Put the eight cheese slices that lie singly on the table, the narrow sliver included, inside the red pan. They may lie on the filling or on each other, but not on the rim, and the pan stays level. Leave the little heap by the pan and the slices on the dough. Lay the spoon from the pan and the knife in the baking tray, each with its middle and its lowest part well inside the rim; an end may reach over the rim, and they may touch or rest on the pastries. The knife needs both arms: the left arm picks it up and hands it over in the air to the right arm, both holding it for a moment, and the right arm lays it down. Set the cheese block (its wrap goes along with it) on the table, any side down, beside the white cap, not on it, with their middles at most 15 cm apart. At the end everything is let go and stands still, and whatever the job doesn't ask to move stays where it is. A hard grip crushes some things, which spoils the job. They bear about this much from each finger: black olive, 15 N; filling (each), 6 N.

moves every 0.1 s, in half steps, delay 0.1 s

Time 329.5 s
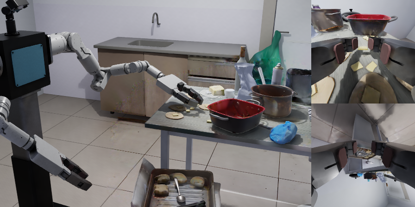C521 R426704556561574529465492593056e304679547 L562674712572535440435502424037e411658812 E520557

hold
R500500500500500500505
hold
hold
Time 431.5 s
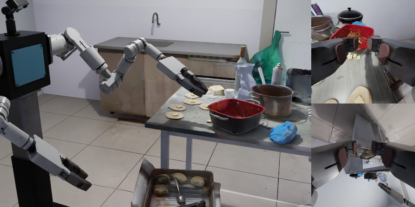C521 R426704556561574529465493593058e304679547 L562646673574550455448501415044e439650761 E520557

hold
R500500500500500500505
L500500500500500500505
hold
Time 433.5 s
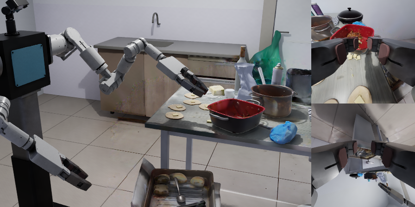C521 R426704556561574529465493593054e304679547 L562646673574550455448501415043e439650761 E520557

R500500498500500500507
hold
hold
R500500502500500500505 L500500500500500500507
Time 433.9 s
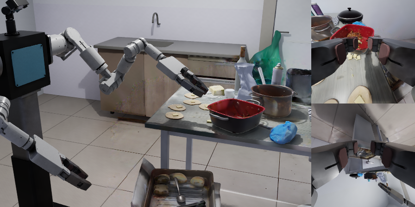C521 R426704556561574529465493593056e304679547 L562646673574550455448501415046e439650761 E520557

hold
hold
R500502500500500500505 L500500500500500500509
hold
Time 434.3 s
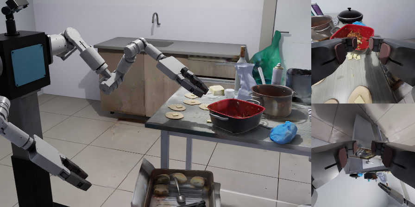C521 R426704556561574529465493593058e304679547 L562646673574550455448501415049e439650761 E520557

hold
L500500502500500500508
hold
hold
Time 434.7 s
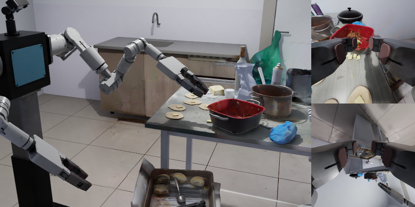C521 R426704556561574529465493593056e304679547 L562646673574550455448501415046e439650761 E520557

L500500500500500500505
L500500500500500500505
hold
hold
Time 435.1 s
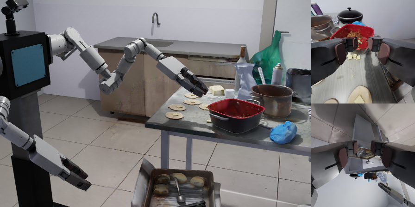C521 R426704556561574529465493593054e304679547 L562646673574550455448501415043e439650761 E520557

R500498500500500500505 L500500500500500500508
hold
hold
R500500498500500500505 L500500500500500500507
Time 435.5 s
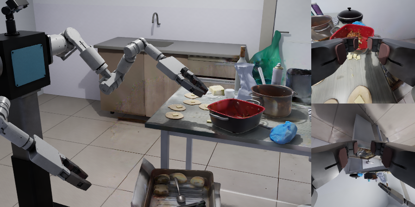C521 R426704556561574529465493593056e304679547 L562646673574550455448501415045e439650761 E520557

hold
hold
R500500502500500500506 L500500500500500500505
L500500500500500500507
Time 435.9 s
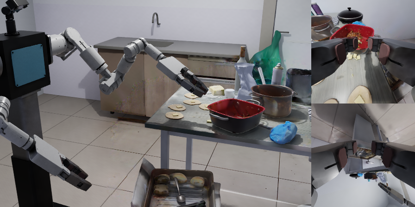C521 R426704556561574529465493593058e304679547 L562646673574550455448501415047e439650761 E520557

hold
R500500500500500500505
L500500500500500500508
hold
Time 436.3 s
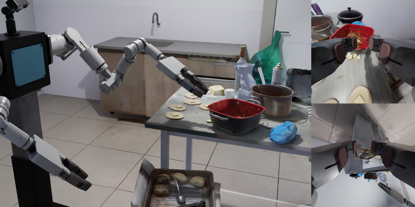C521 R426704556561574529465493593055e304679547 L562646673574550455448501415049e439650761 E520557

R500502500500500500505
L500502500500500500507
hold
R500500500500500500505
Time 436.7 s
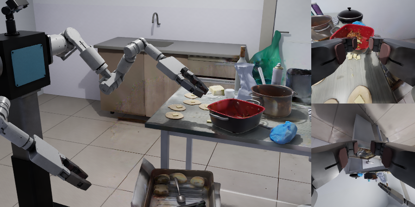C521 R426704556561574529465493593055e304679547 L562646673574550455448501415045e439650761 E520557

L500500500500500500505
L500500500500500500506
hold
hold
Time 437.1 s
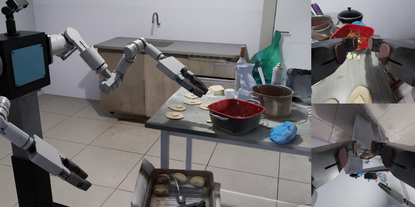C521 R426704556561574529465493593058e304679547 L562646673574550455448501415043e439650761 E520557

L500500500500500500508
hold
hold
L500500500500500500507
